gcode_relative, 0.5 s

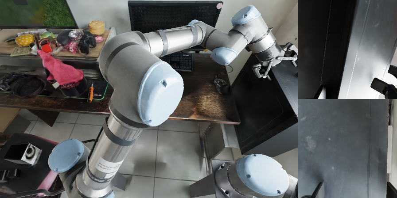R 376 -586 265, 10 31 -95, 3 -95 -30, 88. L 385 -487 283, -17 -74 -65, 20 -67 71, 88. Camera -111 -1 748, 57 9 -82, 10 -99 -4

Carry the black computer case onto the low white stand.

T1 G91 G1 X0.8 Y-0.1 Z-29.9
T2 G91 G1 X0.2 Y-0.4 Z-29.1
